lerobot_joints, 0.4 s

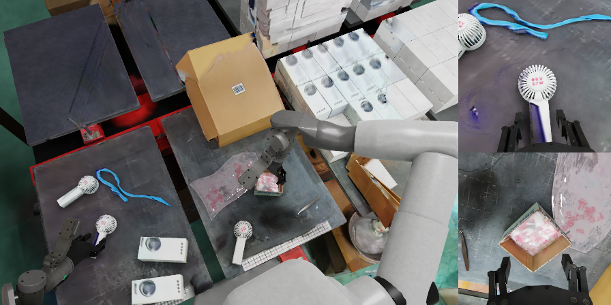R joints 112 46 -127 -99 25 23 63, 402 -212 110, -2 4 -100, 94 34 0, 71. L joints -6 58 6 -86 -20 34 -55, 463 378 39, 48 -44 -76, -67 -74 1, 47. Camera 121 66 1043, 39 -18 -90, -42 -91 0
{"right_j1.pos": 111.9, "right_j2.pos": 46.1, "right_j3.pos": -127.4, "right_j4.pos": -99.2, "right_j5.pos": 25.3, "right_j6.pos": 22.8, "right_j7.pos": 63.4, "right_grip.pos": 98, "left_j1.pos": -6.0, "left_j2.pos": 58.1, "left_j3.pos": 5.5, "left_j4.pos": -86.1, "left_j5.pos": -20.1, "left_j6.pos": 34.1, "left_j7.pos": -54.9, "left_grip.pos": 65}

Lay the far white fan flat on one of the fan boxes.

{"right_j1.pos": 111.9, "right_j2.pos": 46.1, "right_j3.pos": -127.4, "right_j4.pos": -99.2, "right_j5.pos": 25.3, "right_j6.pos": 22.8, "right_j7.pos": 63.4, "right_grip.pos": 100, "left_j1.pos": -7.4, "left_j2.pos": 56.4, "left_j3.pos": 7.4, "left_j4.pos": -84.3, "left_j5.pos": -19.0, "left_j6.pos": 32.9, "left_j7.pos": -54.3, "left_grip.pos": 64}
